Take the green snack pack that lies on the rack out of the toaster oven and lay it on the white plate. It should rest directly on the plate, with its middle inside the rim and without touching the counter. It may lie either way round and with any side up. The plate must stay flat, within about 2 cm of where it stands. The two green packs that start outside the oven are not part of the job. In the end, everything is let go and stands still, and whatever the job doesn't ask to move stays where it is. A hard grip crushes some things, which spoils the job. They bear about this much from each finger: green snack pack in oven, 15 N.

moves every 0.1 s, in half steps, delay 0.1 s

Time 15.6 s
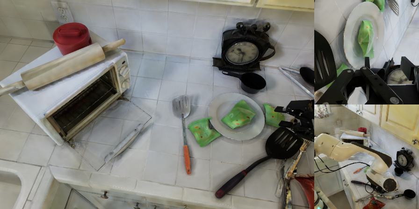C557 R593664346442561554456421542056e545583237

R494496495
R495498496
R496502498
R496504498
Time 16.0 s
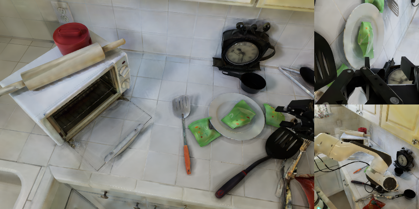C557 R592663346443562554456421543056e545583236

R498504497
R499504498
hold
hold
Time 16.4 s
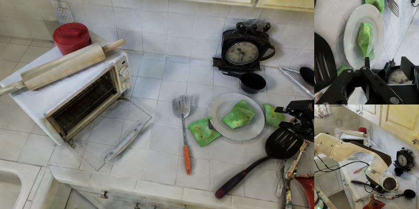C557 R592664346442562554456421543056e545583236

hold
hold
hold
hold
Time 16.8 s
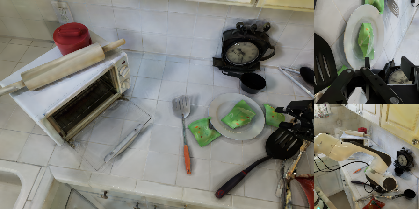C557 R592664346442561554456421543056e545583236

hold
hold
hold
hold
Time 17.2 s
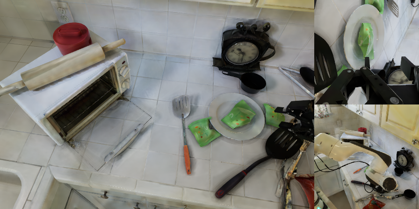C557 R592664346442561554456421543056e545583236

hold
hold
hold
hold
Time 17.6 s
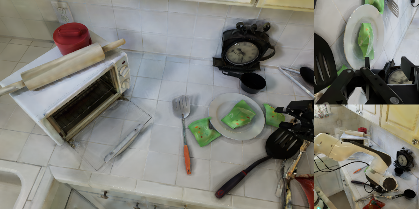C557 R592664346442561554456421543056e545583236

done
